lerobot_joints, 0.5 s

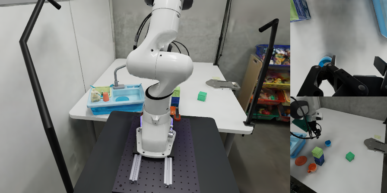R joints -9 30 9 -123 2 155 9, 577 23 146, 4 10 -99, 18 98 10, 84. Camera -662 -32 725, 86 11 -50, 13 -99 0
{"j1.pos": -8.5, "j2.pos": 30.3, "j3.pos": 9.1, "j4.pos": -123.2, "j5.pos": 2.4, "j6.pos": 155.3, "j7.pos": 8.6, "grip.pos": 95}

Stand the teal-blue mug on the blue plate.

{"j1.pos": -8.0, "j2.pos": 40.5, "j3.pos": 4.9, "j4.pos": -108.8, "j5.pos": -1.9, "j6.pos": 149.3, "j7.pos": 7.5, "grip.pos": 95}
